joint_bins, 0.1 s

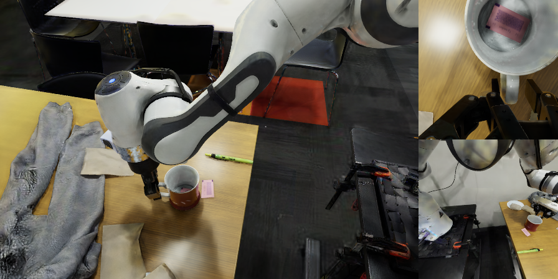R joints -16 65 31 -73 -35 124 -7, 709 63 67, -8 -2 -100, -46 89 2, 36. Camera 471 423 683, 17 -67 -72, -97 -25 0

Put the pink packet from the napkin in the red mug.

128 128 128 128 128 128 128 94
